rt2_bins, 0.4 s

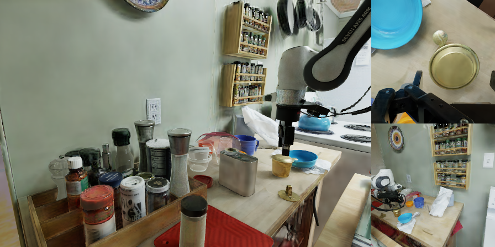R 311 77 88, 0 0 -100, -50 87 0, 88. Camera 56 772 321, 73 -65 -20, -67 -75 1

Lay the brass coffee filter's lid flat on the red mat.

0 129 129 113 128 128 128 0
